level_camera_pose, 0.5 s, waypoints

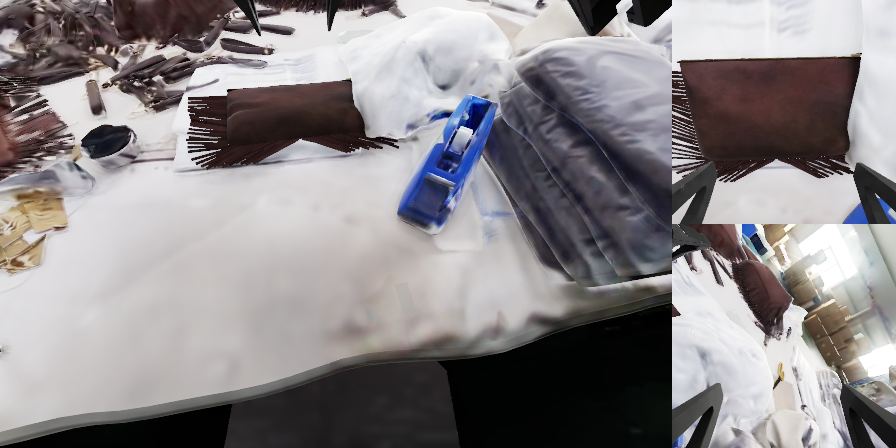R 218 40 328, -32 10 94, 49 -84 25, 84. L -61 163 440, -2 98 20, 99 -1 14, 99. Base. Camera 337, 0 86 52, 100 0 0
R555510332468510594549416525084 L485541360498598520599499514099 B500500500

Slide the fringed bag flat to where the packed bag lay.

R555510332468510594549416525085 B521514497
